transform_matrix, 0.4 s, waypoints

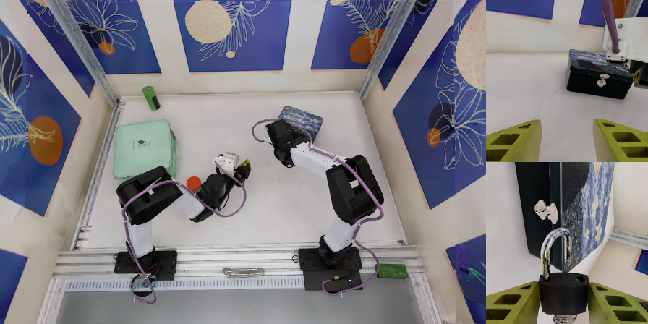R 409 -228 128, 68 -40 -61, 53 -30 79, 31. L 322 -21 134, 86 -50 -9, -47 -85 22, 34. Camera -186 -37 961, 52 1 -86, -1 -100 -2
right matrix: 0.496 0.534 0.684 0.409 0.868 -0.297 -0.398 -0.228 -0.009 0.792 -0.611 0.128; gripper: 0.031
left matrix: 0.183 -0.471 0.863 0.322 0.149 -0.855 -0.497 -0.021 0.972 0.220 -0.086 0.134; gripper: 0.034

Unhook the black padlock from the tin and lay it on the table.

right matrix: 0.502 0.827 0.253 0.297 0.864 -0.465 -0.193 -0.302 -0.042 0.315 -0.948 0.124; gripper: 0.000
left matrix: 0.182 -0.471 0.863 0.322 0.149 -0.855 -0.498 -0.021 0.972 0.219 -0.086 0.134
